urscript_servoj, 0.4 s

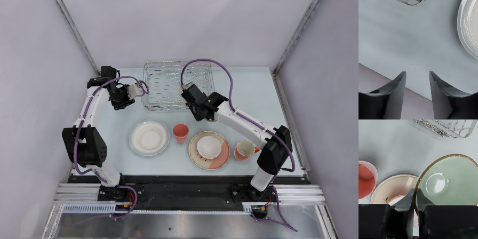R joints 46 98 92 -54 24 10, 316 -65 192, 60 5 -80, 42 -87 26, 4. L joints 1 98 89 -59 13 71, 389 310 176, 39 -22 -89, -89 -34 -30, 37. Camera -176 11 955, 52 2 -86, 1 -100 -2
servoj([0.8024, 1.7176, 1.5973, -0.9374, 0.4128, 0.1705]) # right
rq_move(243) # right
servoj([0.0163, 1.7055, 1.5569, -1.0287, 0.2271, 1.2461]) # left
rq_move(148) # left

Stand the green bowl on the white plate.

servoj([0.9143, 1.8337, 1.7908, -0.9971, 0.4272, 0.1153]) # right
rq_move(255) # right
rq_move(147) # left
